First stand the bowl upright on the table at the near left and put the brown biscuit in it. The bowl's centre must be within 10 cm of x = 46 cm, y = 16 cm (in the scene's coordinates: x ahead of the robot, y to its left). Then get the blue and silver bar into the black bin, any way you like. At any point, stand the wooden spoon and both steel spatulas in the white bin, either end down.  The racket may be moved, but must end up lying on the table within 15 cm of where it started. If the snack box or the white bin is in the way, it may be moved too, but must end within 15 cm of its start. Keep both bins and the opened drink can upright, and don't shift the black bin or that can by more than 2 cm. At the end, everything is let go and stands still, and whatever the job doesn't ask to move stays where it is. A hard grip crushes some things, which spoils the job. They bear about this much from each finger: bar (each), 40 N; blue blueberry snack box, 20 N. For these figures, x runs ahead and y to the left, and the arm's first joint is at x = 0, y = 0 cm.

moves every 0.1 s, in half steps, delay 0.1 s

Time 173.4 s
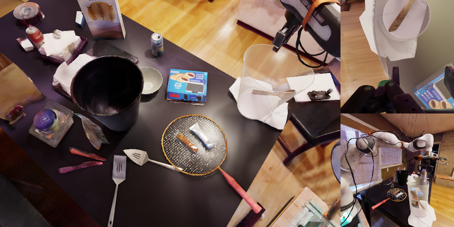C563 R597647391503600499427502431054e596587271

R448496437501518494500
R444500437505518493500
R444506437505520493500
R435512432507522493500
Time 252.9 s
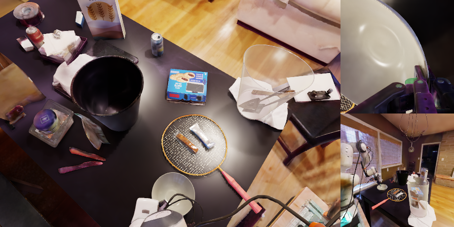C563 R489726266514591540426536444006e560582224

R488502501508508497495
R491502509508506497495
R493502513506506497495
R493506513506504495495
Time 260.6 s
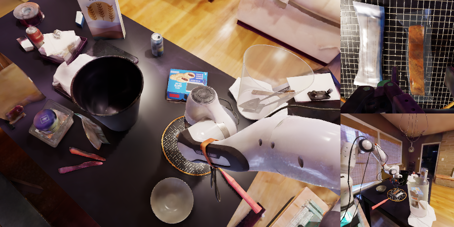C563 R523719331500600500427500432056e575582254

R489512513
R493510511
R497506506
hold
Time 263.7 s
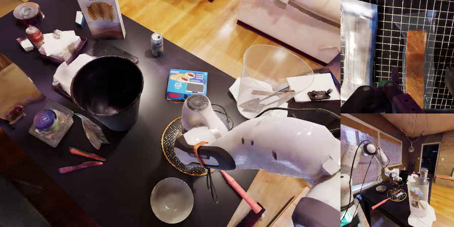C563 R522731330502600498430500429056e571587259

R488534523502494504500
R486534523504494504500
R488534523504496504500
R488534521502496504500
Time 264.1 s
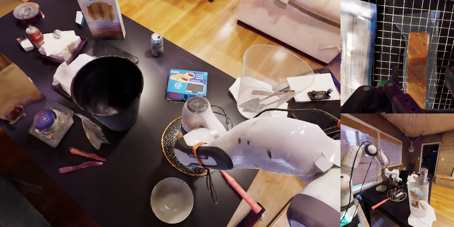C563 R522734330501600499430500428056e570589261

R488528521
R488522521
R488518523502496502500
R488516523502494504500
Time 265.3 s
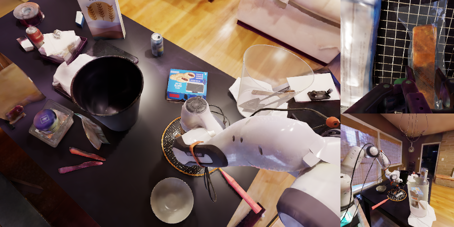C563 R521738333500600500432500427025e568592263

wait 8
R494486478
R488472459
R479448424498502500490
R476424396
R479410385498504500490
R487406385
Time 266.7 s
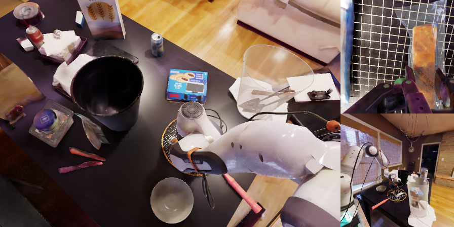C563 R515735326499600499433499426025e568589259

R500410392
R508418395496504498490
R510426395
R510430397
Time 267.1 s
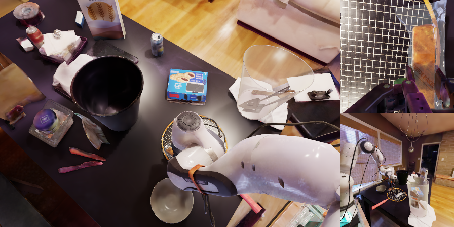C563 R511726312497600498433497426025e571582250

R508438393
R508446391500502496490
R508452393
R508466393503502494490
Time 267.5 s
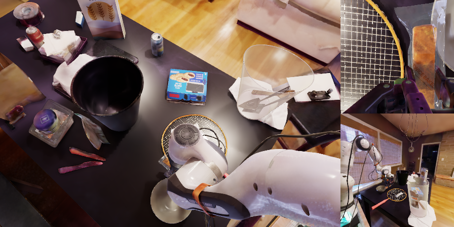C563 R507721298497600497433496426025e575577243

R506476395503502494490
R502486399503502494490
R501500407506502495490
R500510420506502497490
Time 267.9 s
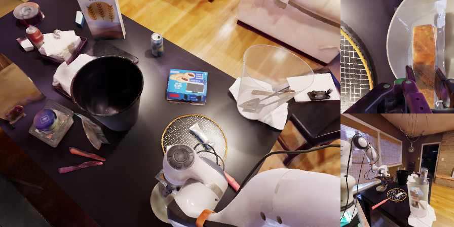C563 R505720283499600497433497426025e577575238

R504516431506504497490
R508508457506504497490
R510514475506504497490
R511520489506502497490
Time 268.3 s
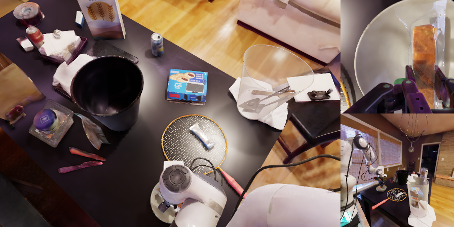C563 R503723273499600498433498426025e575575236

R509524493
R509526493
R507516493
R508512495
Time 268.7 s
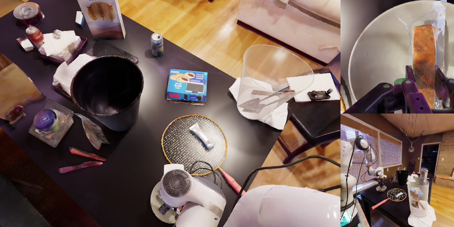C563 R504728272499600498433498426025e573576237

R506508497
R506508497
R506510497
R506510497
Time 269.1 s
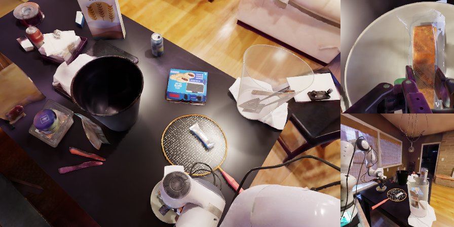C563 R504730271499600498433498426025e571577238

R506504499
R504498500
R504494500
R504494500
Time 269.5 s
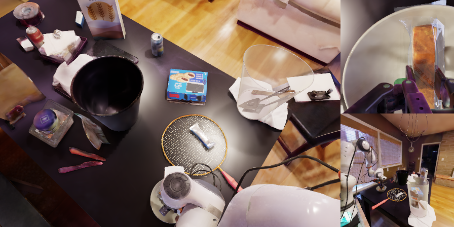C563 R504732271499600498433499426025e570578238

R504494500502502498520
R504494500502502498520
R504494500502502498520
R504494500502502498512
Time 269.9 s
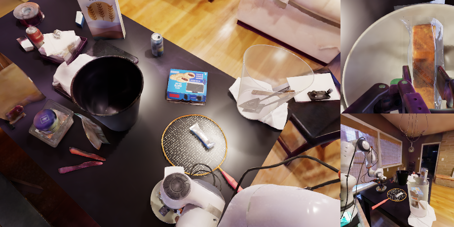C563 R504732271500600499432499426037e570578238

R504494500
R504494502
R504494502
R504494502
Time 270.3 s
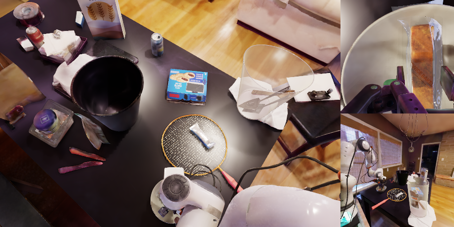C563 R504732271500600500432500427045e570578238

R504494502
R504494500
R504496498
R504496498
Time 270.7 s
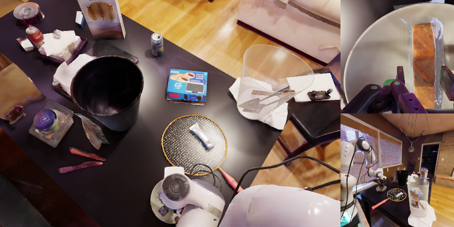C563 R504732271500600500432500427045e570578238

hold
hold
hold
hold
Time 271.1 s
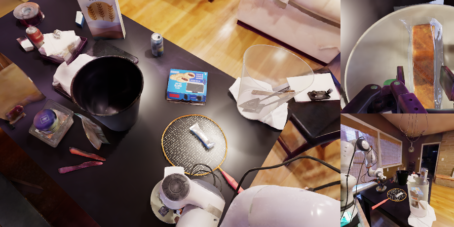C563 R504731271501600500432500427045e571577238

hold
R502474500
R500446500
R514420523504502504500
R526402546511504507500
R542426566515506511500
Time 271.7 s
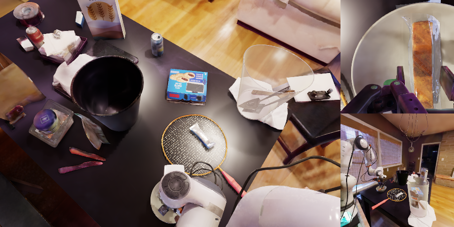C563 R505725273500600501432501427045e575575236

R553454573515508513500
R558482577515508513500
R540498557513506511500
R536506559513504513512
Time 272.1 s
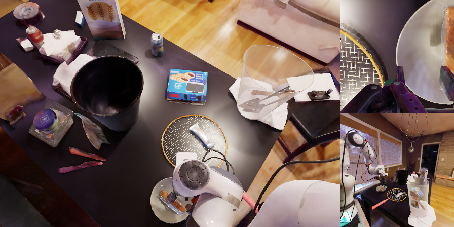C563 R512717284496600508429503429045e584571234

R532508563513504515512
R537508577516506517510
R530506561513504513500
R530506565513504513506
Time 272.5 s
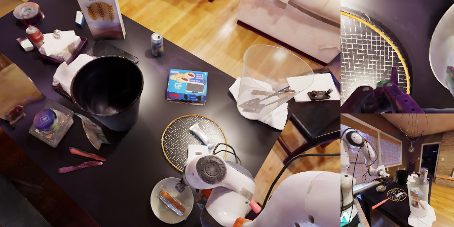C563 R518717293491599515428504431057e586571236

R531508569513504515506
R536510581514506517506
R528512564511504513500
R531514567511502511500
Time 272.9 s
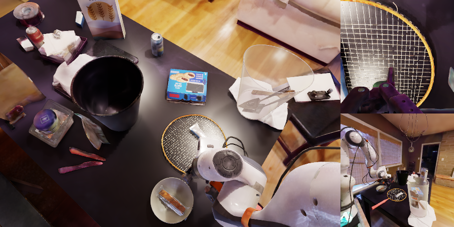C563 R524717302486597521425504434063e587571238

R531514573511500513500
R538514587513500513500
R529514570511500511500
R529516572509502511500
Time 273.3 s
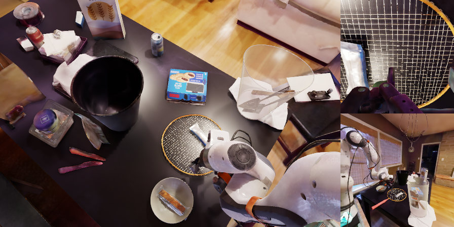C563 R530718312482595526424503436063e588572242

R527516572509502511500
R530514582509502513500
R523514572509500509500
R517514569509498509500
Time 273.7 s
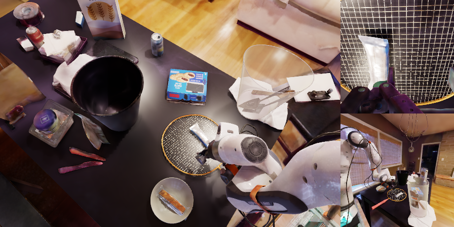C563 R536718321478593530422502438063e589574247

R510512561507498509500
R505512558507498509500
R505512556507498509500
R503510550507498507500
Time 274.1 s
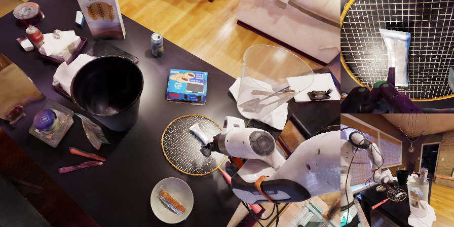C563 R541719328477592533421501439063e591575252

R496510539505498508500
R493510535505498506500
R491508533505496506500
R493508535505496508500
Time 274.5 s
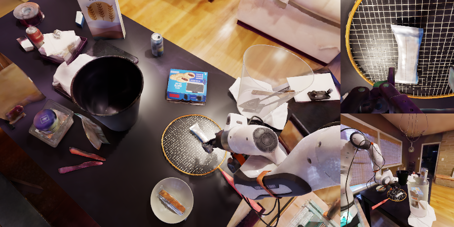C563 R543719331476591534420501439063e593576255

R495508535505496508500
R499510536505498508500
R495510533505498508500
R491508527505498506500
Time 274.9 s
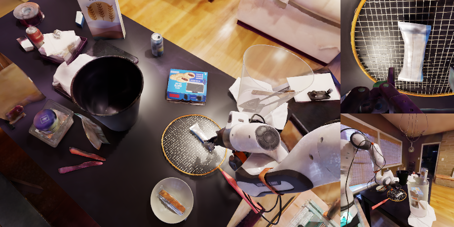C563 R544719334475590534421501439063e594577256

R486508521503498506500
R486506519503498506500
R486506519503498506500
R488506519503498506500
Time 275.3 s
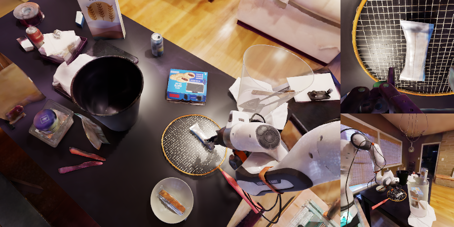C563 R544719334474590535420501439063e594577257

R490508517
R493508511
R497504506
hold
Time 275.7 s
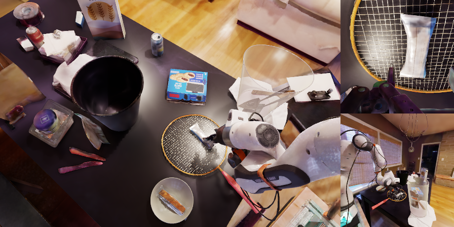C563 R543720337472589535421499439063e594579260

hold
R502496498
R502496498
R502496496
R502496496
R502496496
R502496496
R502496496
R502496496
R502496496
R502498496
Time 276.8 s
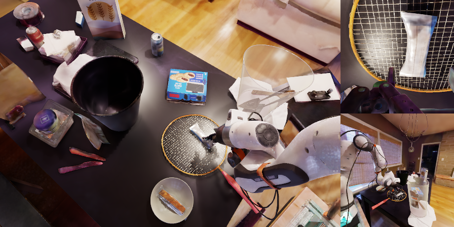C563 R542721337472589536421499439063e594579261

R502498496
R502500496
hold
hold
